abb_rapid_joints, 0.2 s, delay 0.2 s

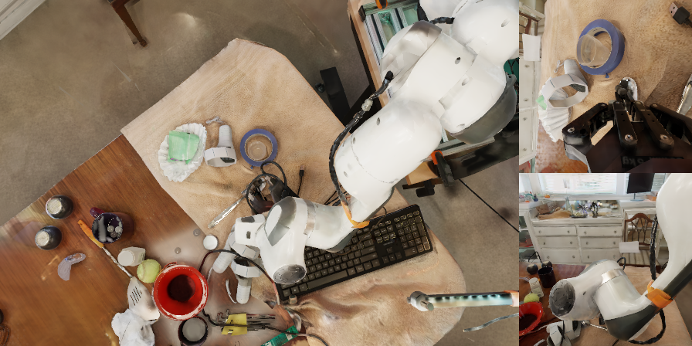R joints 41 42 -9 -101 -33 118 26, 544 209 41, 7 -62 -78, -47 67 -57, 13. Camera 555 292 1152, -3 -11 -99, -97 26 0
MoveAbsJ [40.7,41.6,-8.6,-100.5,-32.8,117.8,25.9], vmax, fine, tool0;
g_MoveTo 13.1;

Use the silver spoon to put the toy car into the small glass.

MoveAbsJ [40.7,41.6,-8.6,-100.5,-32.7,117.8,25.9], vmax, fine, tool0;
g_MoveTo 27.7;
